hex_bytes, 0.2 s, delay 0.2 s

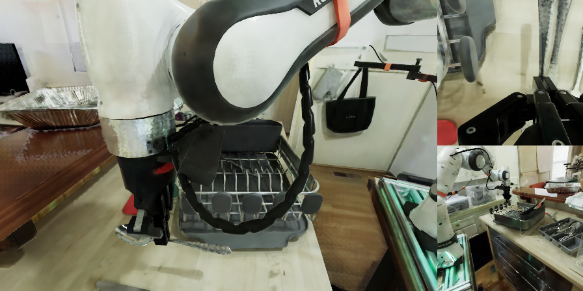R -84 294 249, 6 100 -2, -10 -2 -99, 7. Camera 397, 2 44 90, 100 -3 0

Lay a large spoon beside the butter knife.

7F27FD8D77F6801801FFB
